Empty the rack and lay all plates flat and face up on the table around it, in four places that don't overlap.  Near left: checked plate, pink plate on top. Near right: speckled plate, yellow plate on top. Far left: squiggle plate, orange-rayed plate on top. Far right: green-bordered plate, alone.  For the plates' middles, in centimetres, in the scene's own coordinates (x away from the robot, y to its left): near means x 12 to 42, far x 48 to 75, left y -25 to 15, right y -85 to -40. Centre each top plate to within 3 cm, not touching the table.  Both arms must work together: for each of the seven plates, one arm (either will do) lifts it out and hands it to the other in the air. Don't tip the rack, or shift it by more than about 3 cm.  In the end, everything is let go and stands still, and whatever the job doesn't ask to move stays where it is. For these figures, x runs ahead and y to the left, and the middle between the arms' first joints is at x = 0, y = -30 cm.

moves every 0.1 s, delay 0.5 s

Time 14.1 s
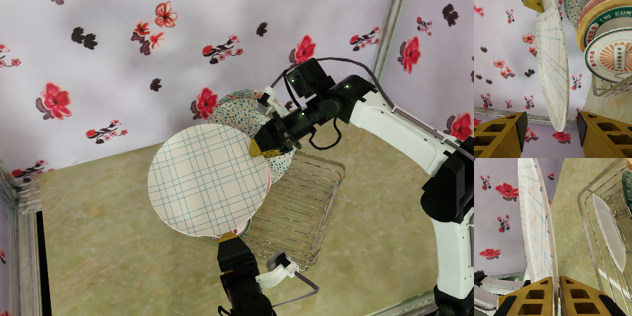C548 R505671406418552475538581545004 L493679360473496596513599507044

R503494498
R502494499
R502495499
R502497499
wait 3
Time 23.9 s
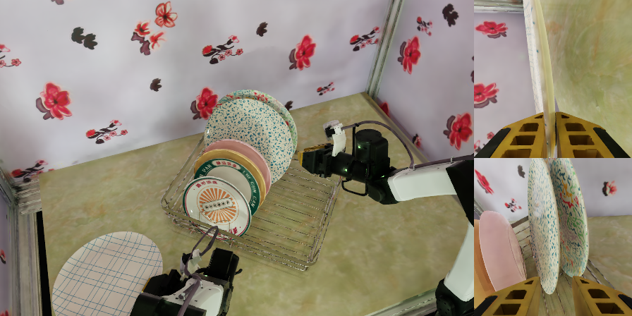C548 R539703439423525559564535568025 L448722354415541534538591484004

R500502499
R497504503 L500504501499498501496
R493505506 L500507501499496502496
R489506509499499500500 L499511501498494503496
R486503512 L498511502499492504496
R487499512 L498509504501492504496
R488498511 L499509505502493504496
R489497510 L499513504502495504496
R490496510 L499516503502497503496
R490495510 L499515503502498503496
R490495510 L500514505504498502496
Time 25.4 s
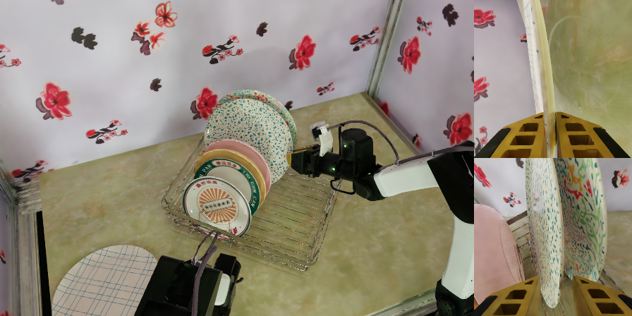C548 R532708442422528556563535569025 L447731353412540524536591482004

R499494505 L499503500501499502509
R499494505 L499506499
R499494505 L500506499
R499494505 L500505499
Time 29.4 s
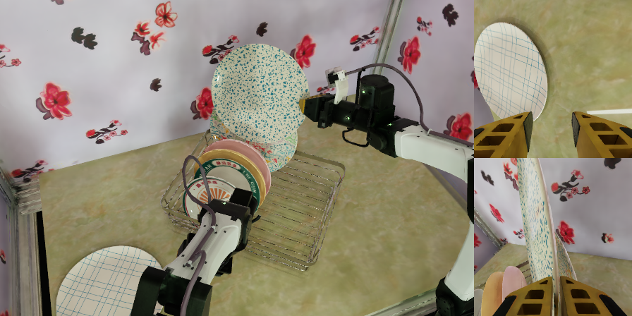C548 R538671453421518559561535571004 L473716366455587518589545504034

R518482467490494517497 L529469513502506465500
R513487464489493515497 L529468512502507465500
R510492463488493514497 L530466511503507465500
R510494464488493513497 L531465511504508465500
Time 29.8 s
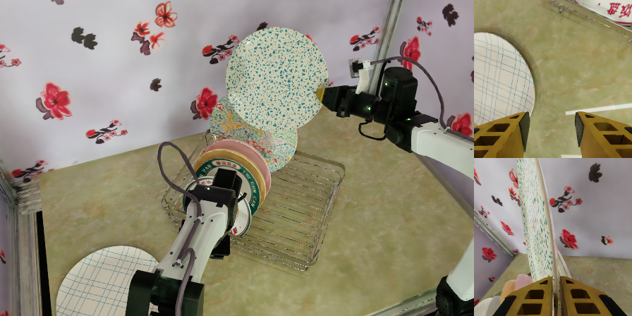C548 R547665453419512558556549567004 L476711373473594521596526508040

R509497464488493513497 L531463510504508464500
R508499464488493512497 L531460511505508464500
R507501464488493512497 L531457511506508464500
R506501464488494511497 L531454510507508463500
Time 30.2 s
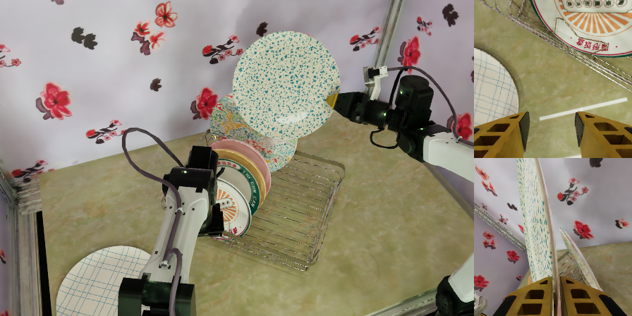C548 R551667444414509551542569559004 L478701380500596528599497511040

R505502463487494511497 L531451509508508463500
R504502463487494510497 L530449509508507463500
R503503462487493510497 L530446510509507463500
R502504463487493509497 L529445510509507462500
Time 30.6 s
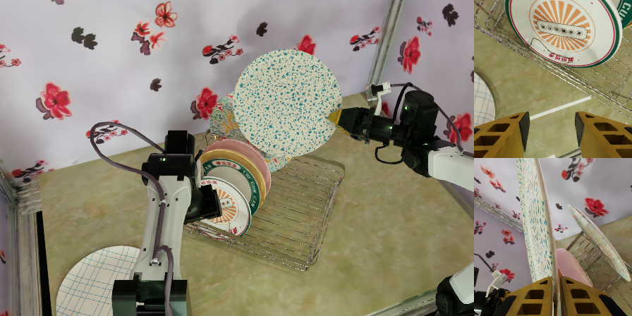C548 R551672435410509543532581549004 L481693384521592532596474511040

R501498471492495507497 L525455506507507470500
R500498473493495507497 L524457506507507472500
R500497474494496506497 L523458506507507474500
R501500473494496506497 L521458507508506475500
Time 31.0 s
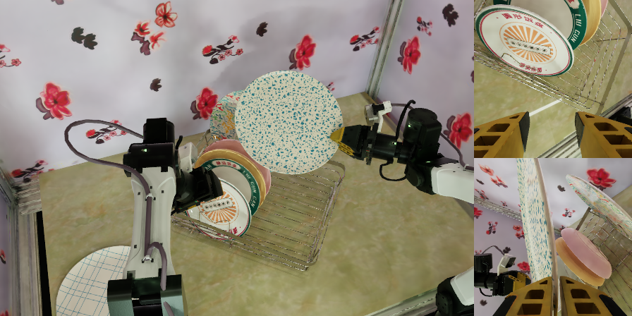C548 R552678426407509536522592533004 L484683388544581538586450508040

R501499475495496505497 L520461508509506477500
R502497479496497505497 L520463509510506479500
R502496482498497504497 L519466510510506482500
R502495483499498504497 L518469509510506483500
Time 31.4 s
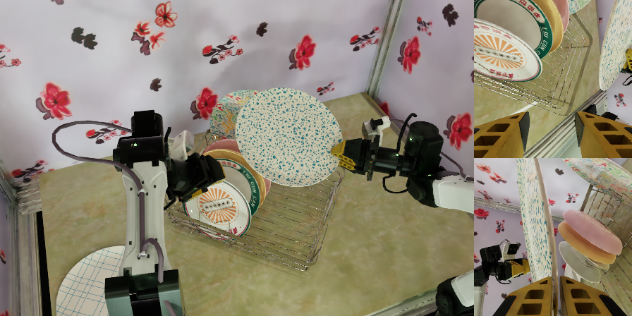C548 R552682418405508530515597520004 L487675391560569540573432507040

R502494486501498503497 L517472506509507486500
R502494487501499503497 L517476505509507488500
R502494488501499502497 L518481504508508489500
R502495487501499502497 L519483504508508490500
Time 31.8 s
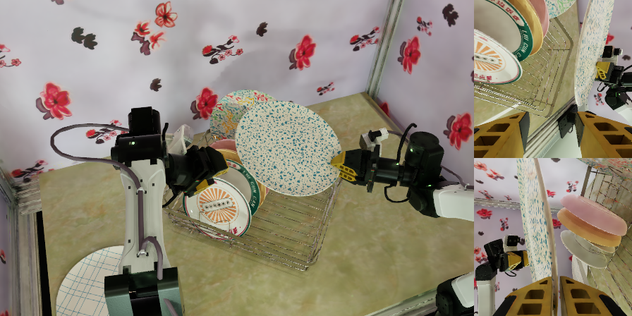C548 R551685413404508526510599510004 L490671393568560542564423507040

R503495488 L519485502507508491500
R503495490502499502497 L519486500506508491500
R503495492503500502497 L517487499506508491500
R503494493504500501497 L515487498506508492500
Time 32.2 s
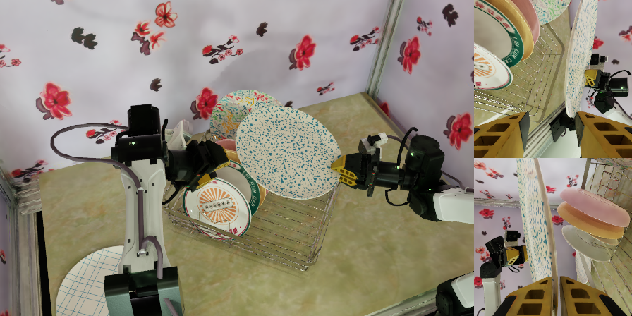C548 R551686411403507524508599506004 L491668396570556544559420507040

R503495493504500501497 L515486497506509492500
R503495493504500501497 L515485497506509492500
R502495494503500501497 L514486497505508492500
R502496497 L512488497505507493500
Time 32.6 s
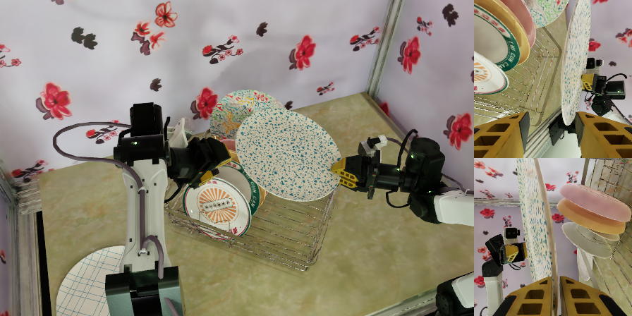C548 R551686409403506523508600504004 L492668397571554545559419506040

R501498499 L509490498504506495500
L506493498503504496500
L503496498501503498500
L501498499
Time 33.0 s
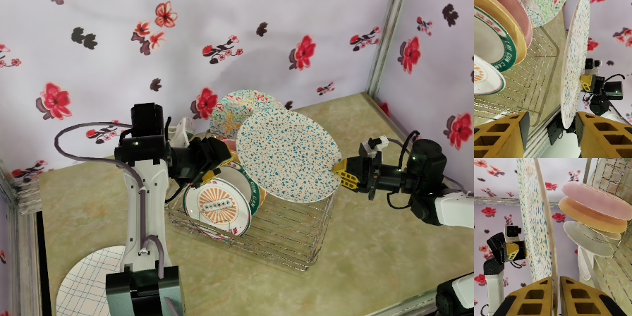C548 R551686408403505523507600505004 L493667397572552545557418504040

hold
hold
L499498499
L499498499
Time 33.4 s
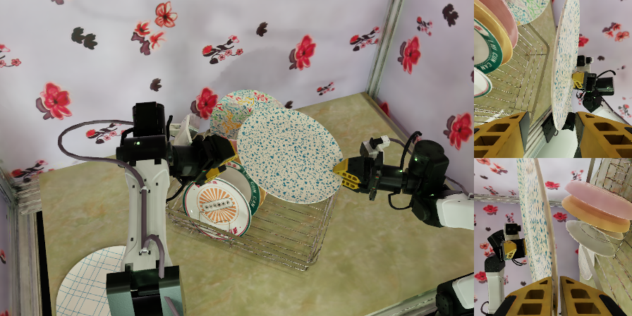C548 R551685407403504523506600507004 L496665397577547543553415499040

L503501501
L506504503
L511508505498498501500
L513511509498498501500
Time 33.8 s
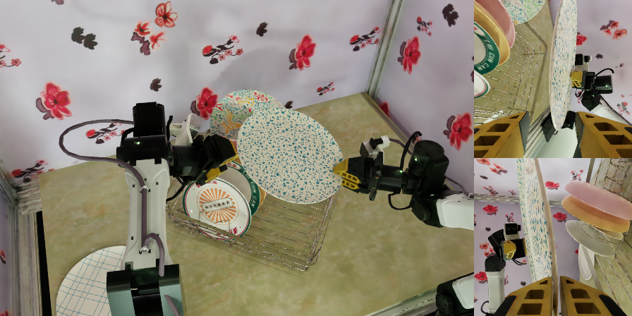C548 R551685407403504523506600507004 L496665397578546542552415497040

L513515512498496501500
L511519514497495502500
L509521515496494503500
L509520516497494503500
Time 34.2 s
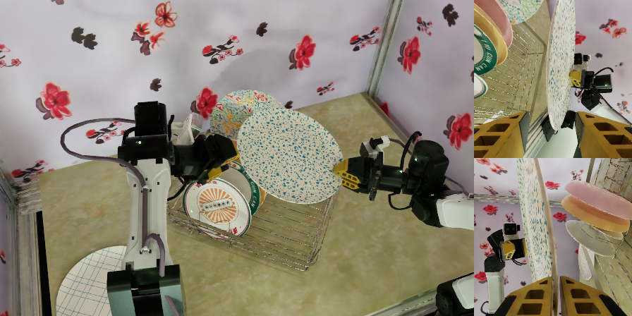C548 R551685407403504523506600507004 L498664397579546541552415496040

L507519515497494503500
L505519514497494503500
L501516512498494502500
L498514510498494502500
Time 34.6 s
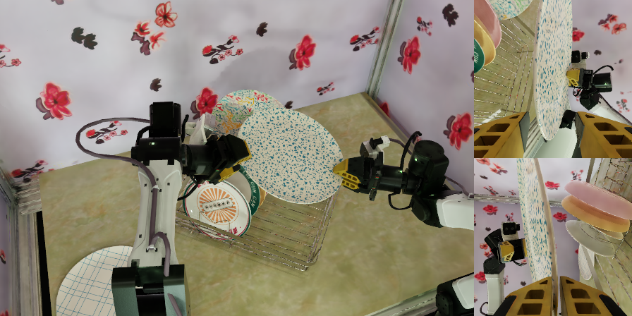C548 R551685407403504523506600507004 L503666398580546540551414495040

L496513509498495502490
L496511508498495502490
L497511507498495503476
L497510507499495503481
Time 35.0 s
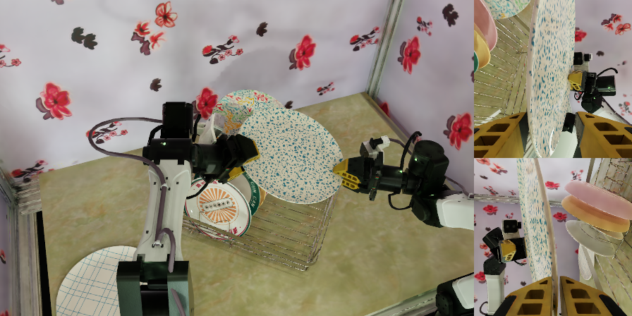C548 R551685407403504523506600507004 L508668400579546540552415496040

L498508506499497502485
L500504504500498501495
L500503502500499500491
L501501501500500500495
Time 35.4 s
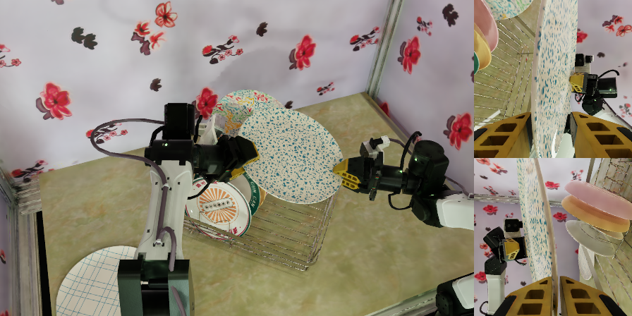C548 R551685407403504523506600507004 L507669401579547540552415497026

hold
hold
hold
hold
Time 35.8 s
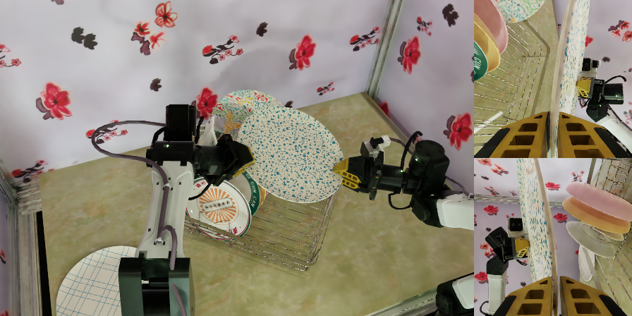C548 R551684407403504523506600508004 L507672403576549542554416500005

R500501500500500500540 L500500500
R500502500500500500540 L500499500
R500504500500500500535 L499496500
R500507500499500499510 L499489498
R507507498499500499505 L500484498
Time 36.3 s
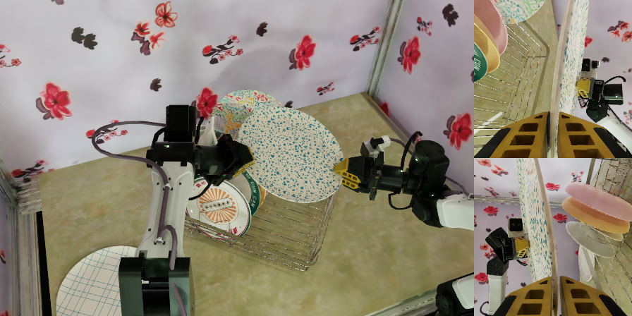C548 R551685408403504524506600507004 L507672403577548542554416500005

R514507497 L500481498503501498496
R526507494 L500480498503501498496
R535506492 L500479498504501498496
R537507485497500499500 L501478506504499497496
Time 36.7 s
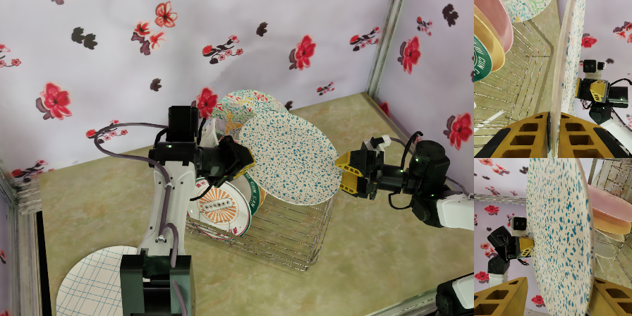C548 R551684407403503523505599509050 L507674403575551542555417503004

R535510477495498498500 L501478513504497496496
R529512467494498498500 L513478518504496495496
R525511461493499498500 L525480519505496495496
R520512461492500498500 L532478520507497495496
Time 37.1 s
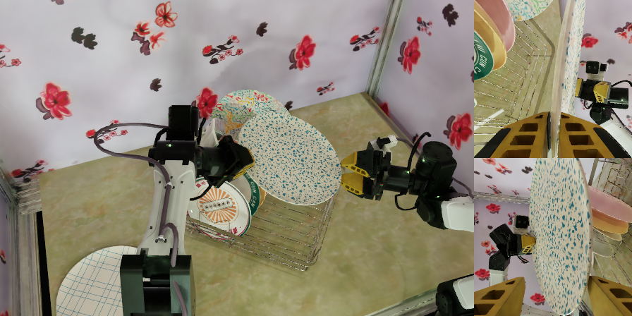C548 R556683407403502524505599512052 L507674403575552542555417504004

R517505464493501498495 L537479520508497495496
R514500468492503498495 L537482521509496495496
R511500475491503499500 L531481520510495496496
R507488489493503498500 L531483519510495496496
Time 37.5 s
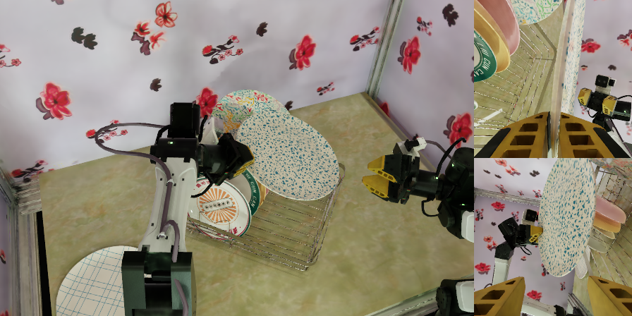C548 R568680401404501527506598519052 L508675406573554543555417510004

R504476502497503497500 L531488518509495496496
R504472509499503496500 L531492518508495496496
R501479522500503493493 L532496516507495496496
R498488535499504491493 L532497516506494496496
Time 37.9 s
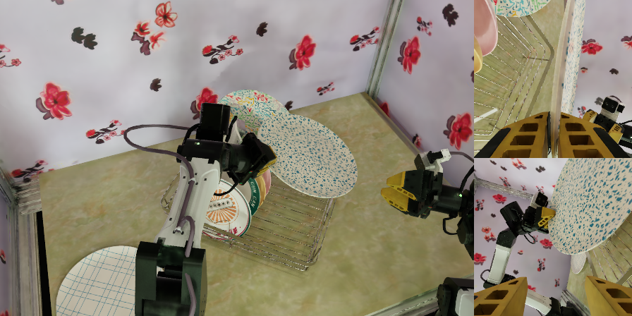C548 R574676388405501530510596528048 L520678409572555543555417514004

R496493543499504490500 L531496516507494496496
R492500546500504488500 L532494516507494495496
R491503547503504487500 L533493515508494495496
R489505547504503486500 L533492514508493494496
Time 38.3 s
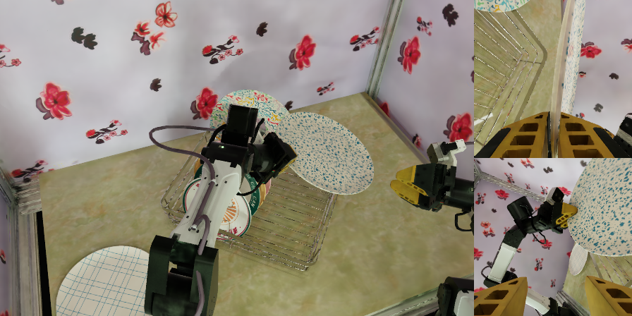C548 R575665386405503531515592537046 L531680411570555546554417515004

R488509548504503485495 L534491514508493494496
R487511548504503484495 L534490514508493493496
R486513546505502484500 L533490514508493493496
R485516545505502483500 L534489514509493492496
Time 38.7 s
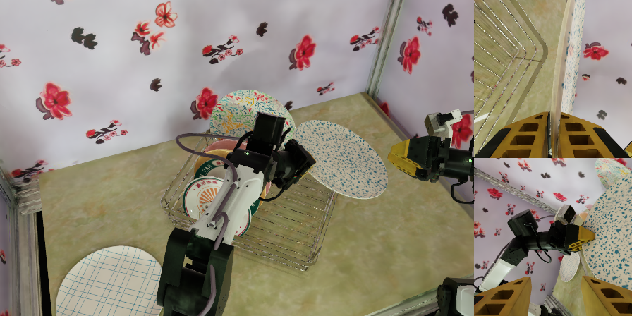C548 R573658398406509532523587543041 L542686412567557547555419520004

R484519544505502483500 L536486514509492492496
R484521541504502483500 L535482514510492491496
R484523540505501482500 L538481513511492490496
R483525540505501481500 L540478514511492489496
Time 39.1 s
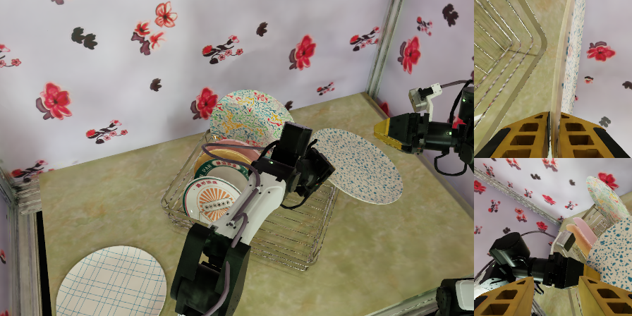C548 R568658413407518533533579551036 L553693411565558548554420524004

R485525534503501483500 L536473516512492489496
R485529531503501482500 L537472516513492488496
R485532529504500481500 L539471516513491487496
R486530526503500482500 L536468517513491487496
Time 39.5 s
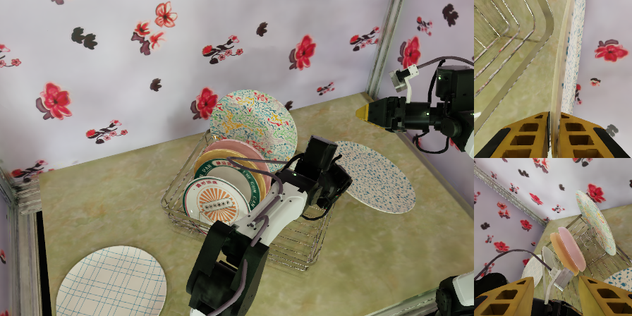C548 R562659426410527534543567560036 L563701410562561549553421530004

R486533524503500481500 L539470516513491486496
R486536522503500480500 L539472514513490486496
R487534519502500482500 L535470516513490486496
R487537519502499481500 L536473514512490486496
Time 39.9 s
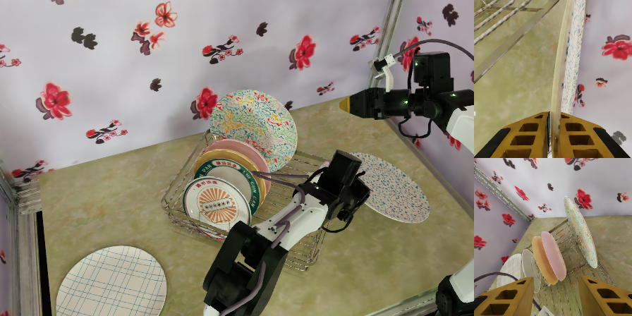C548 R556661436414536537551553568036 L574708407560561551552421533004

R487539519503499480500 L537475514512489485496
R488537517502499481500 L533472516512490485496
R487538515502499482500 L533476514512490485496
R489538513501500483500 L530477514512490485496
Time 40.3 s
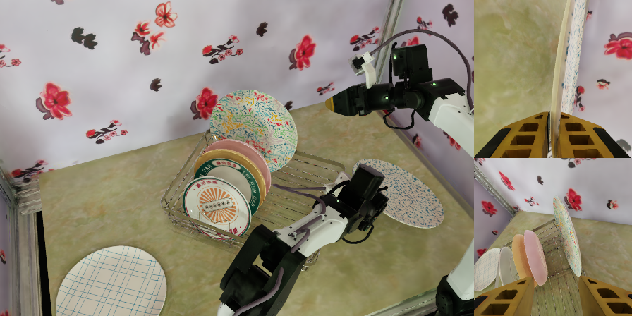C548 R551665443419544539556538574036 L585714406559560555548420535004

R490536513501500484500 L528475515512490485496
R493532510499501487500 L522469516512491485496
R494530509498501488500 L518467517511492485496
R494529508497501490500 L514468517511493487496
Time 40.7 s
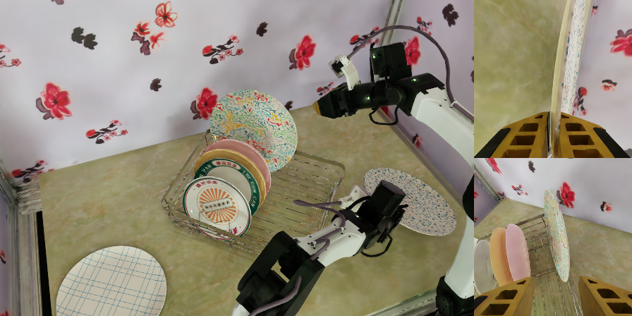C548 R545671448425552540558523578036 L594721403557558558545419538004

R493529508497501491500 L513471517510494487496
R494529507496501491500 L513472516510494488496
R494527507496501492500 L513473514510495489496
R496524506496501493500 L511472514509495490496
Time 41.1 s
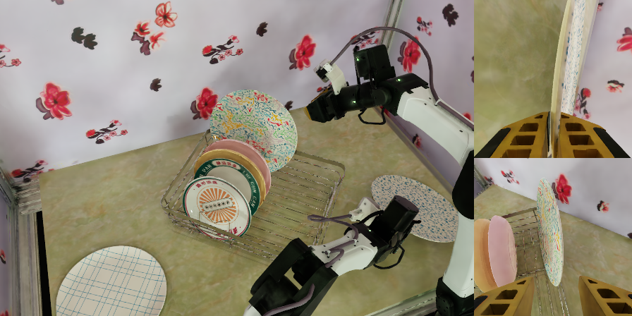C548 R542676451430557542558511581036 L600727402555556562540417539004

R496524505495502494500 L509474514509496491496
R495524505495502495500 L508476514508497491496
R494525505495502495500 L507478514508497491496
R494523505495502496500 L506478513508497492496
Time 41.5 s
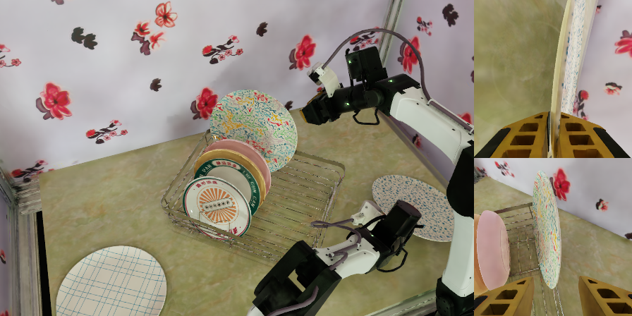C548 R539679453432560543558506581036 L602729402555553564536415539004

R496520505495502496500 L505477513508497492496
R497518505496502497500 L505476512507497493496
R498516505496502497500 L505476512507497493496
R498517504496502497500 L505476512507497493496
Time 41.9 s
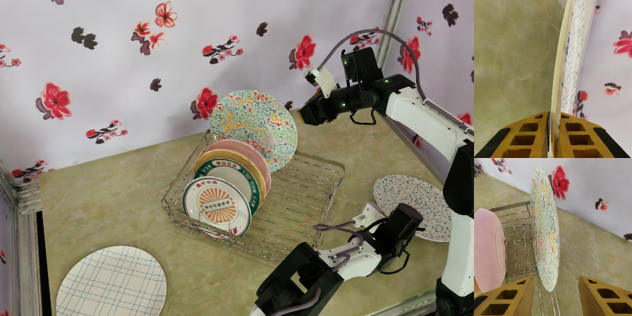C548 R538681454434561544558505581036 L603730402555552566535414538004

R498517504496502497500 L505476512507497493496
R498515503496501497500 L505476512507497493496
R499510501497501498500 L505476510506498493496
R500504500 L504477508506499494496
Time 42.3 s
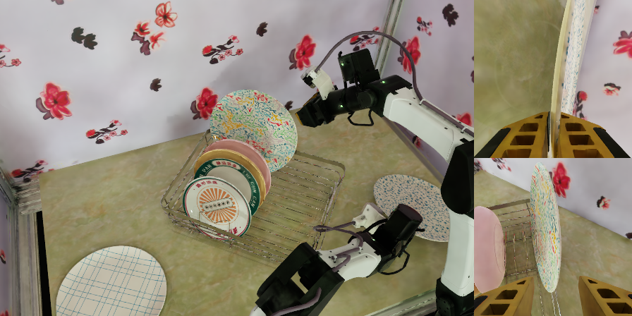C548 R538682454434562543558505582036 L604730403555551566534414538004

R502501498 L503481506504499495496
R501501497 L502487504503500497496
R501501497 L500491502
R501501498 L500495501
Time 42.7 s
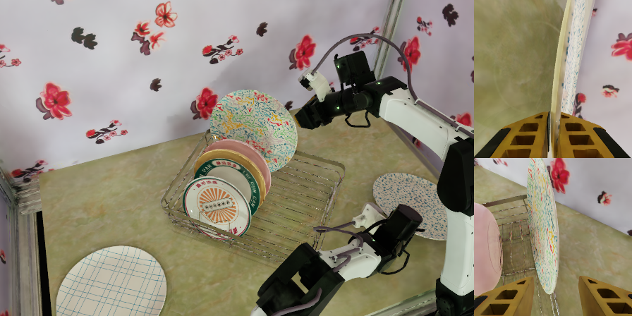C548 R537686456436564543558505581036 L604729404555548568532413536004

L499497501
L499498500
L499498500
L499498500
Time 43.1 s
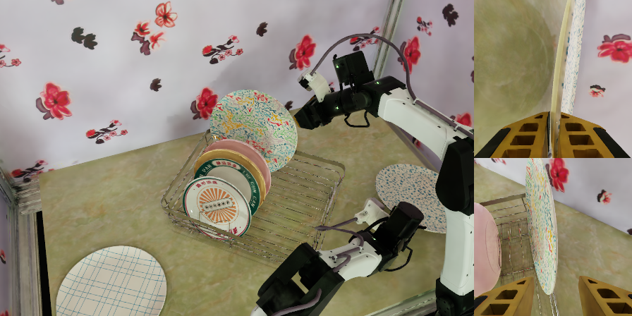C548 R537686456436565542559505581036 L605726406556543570528410533004

L499498500
L500498499
L500498498
L500498499
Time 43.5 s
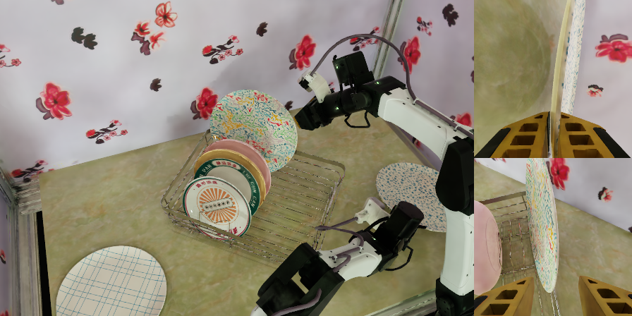C548 R537686455437565542559505581036 L605725406556543570528410533004

L500498499
L500498499
L500498499
L500498499
L500498499
R496502503 L500504499
R492504506499499501500 L500510499500501499496
R488507508 L500518499
R486513509 L500525499
R486517507 L500534498500502499496
R487515507 L500541497500502499496
R488510509 L500546497
R489506510 L499550497498502501496
R489505511 L498548496497502502496
R489507511 L497543496497502503496
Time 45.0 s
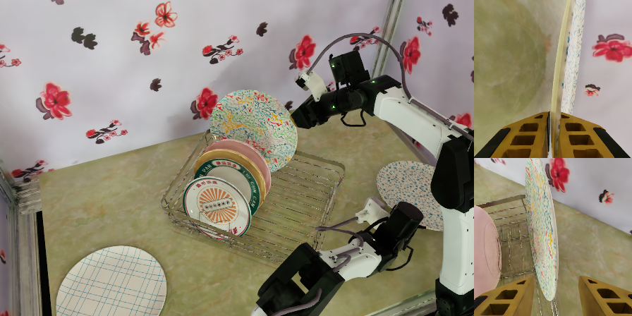C548 R535688457436565541559506581036 L606725406557541571526409531004

R489507511 L497537496497502503514
R490507512 L498534497498502503512
R492504511 L497536497497501503509
R494502510503501501500 L495541496495501505500
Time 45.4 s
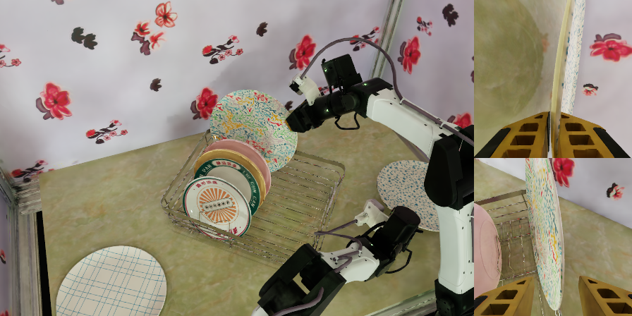C548 R532691457436567539558508581036 L606727406559537572523407529004

R495500507503501501490 L491541490495501506500
R495500506503500500490 L486536486495501507500
R494500505503500500481 L483521482496501505500
R494501505503500500485 L485500482
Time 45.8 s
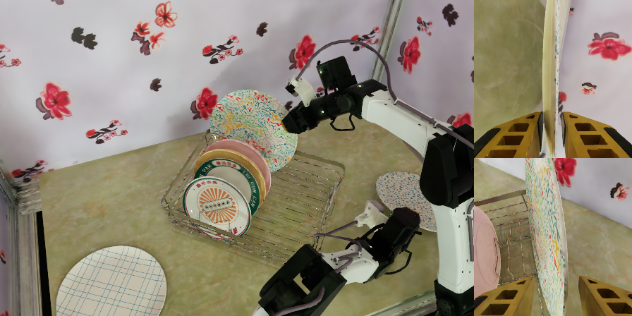C548 R530694458436567538558509581036 L607726406560534572521406527016

R495502505502501500488 L485488480
R495502504502500501495 L485486479
R495502503502500501491 L486479481
R494502503502500501495 L488473482
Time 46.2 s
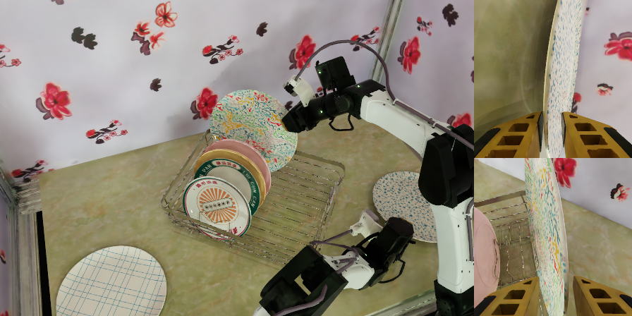C548 R529693459436566539558508581023 L604736404559539571524408530016

R494502502 L494461482501500500500
R493501500 L499451481503501499500
R493499499502498502500 L499443480504502499505
R494496498503498501497 L494442481505502501505
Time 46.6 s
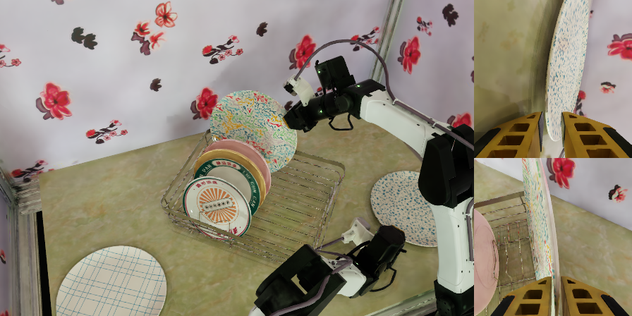C548 R530693459437566540559507581005 L598737399559540570525408531015

R494495497504498501497 L490448484504502502500
R495492496505498500497 L482454488504501503500
R495488495506498500497 L475461491503502504500
R496486494507498500497 L471467493502502505500
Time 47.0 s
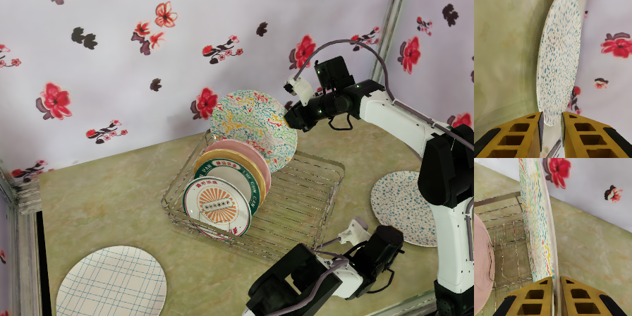C548 R530693460438567542560505580004 L596730395560539570525408530016

R496482493508498500497 L466469497502502504506
R497478492509498500497 L460471502502502503506
R498474492510498500497 L458474504502502503500
R499468492511498501497 L458476504503502502500
